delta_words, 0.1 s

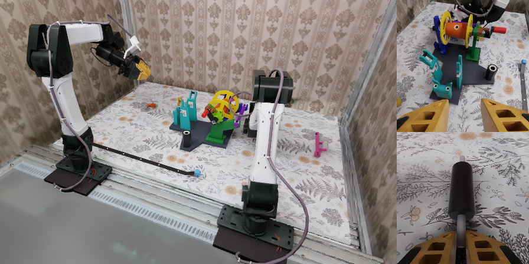R 264 585 864, 30 50 81, 94 1 -35, 7. L -200 337 860, 87 48 -13, -13 -3 -99, 30. Camera 598, 0 58 82, 100 0 0

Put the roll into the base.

R right 1 up 13 near 12 tipnear 2 close 7 L right 6 up 11 near 3 cw 2 tipright 3 open 1
